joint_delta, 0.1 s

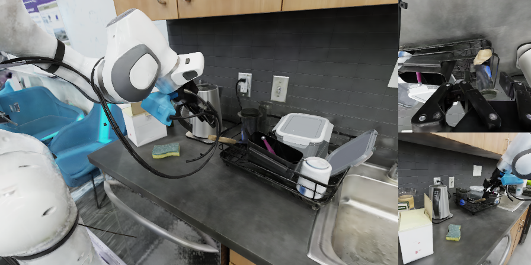R joints -15 -39 6 -168 -9 164 20, 433 -80 230, 53 -20 -83, 37 93 1, 54. Camera -43 -396 501, 71 52 -47, 57 -82 -6

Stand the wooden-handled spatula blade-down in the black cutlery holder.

R428612571520467586549501
